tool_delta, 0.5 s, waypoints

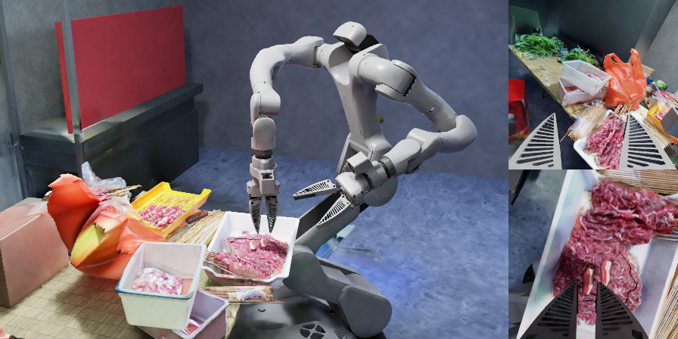R 31 785 1601, 1 100 -6, -99 1 -13, 32. L 149 626 1387, -87 37 -31, -43 -30 85, 116. Camera 874, 0 34 94, 100 0 0

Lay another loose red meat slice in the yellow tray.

R497498542500500501501 L500500500500500500500
